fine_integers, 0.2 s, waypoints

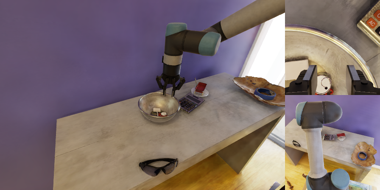R 570 381 106, 0 0 -100, -63 -78 0, 28. Camera 138 768 477, 73 -40 -56, -49 -87 -1
57042,38132,10575,29596,-10517,-3,2816

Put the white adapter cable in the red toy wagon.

54200,45790,9242,30083,-9033,18,2823
